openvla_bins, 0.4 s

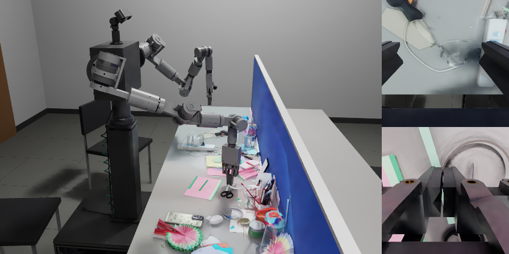R 205 288 1829, -1 94 34, 87 18 -47, 2. L 128 -161 2332, 4 94 33, -9 33 -94, 74. Camera 917, 0 -94 -34

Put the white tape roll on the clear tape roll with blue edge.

126 102 109 128 127 127 0 128 128 128 128 128 128 255
